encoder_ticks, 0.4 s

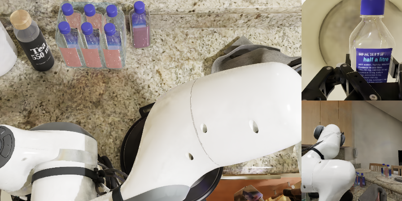R joints 51 37 29 -94 -22 124 69, 656 -173 142, -3 1 -100, 94 33 -2, 60. Camera 452 -14 967, -3 -42 -91, -100 7 0
2628,2473,2379,982,1801,3464,2833,60

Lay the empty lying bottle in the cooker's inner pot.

2643,2509,2354,963,1773,3533,2859,20
